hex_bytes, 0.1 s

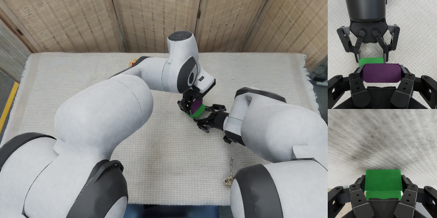R 156 842 333, -59 63 51, -64 1 -76, 59. L 117 755 333, 23 94 -25, -68 -3 -73, 59. Camera 866, -1 92 39, 100 1 0

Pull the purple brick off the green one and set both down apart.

8047FD7D77DC8007E1C527E385F7F4800800800C76
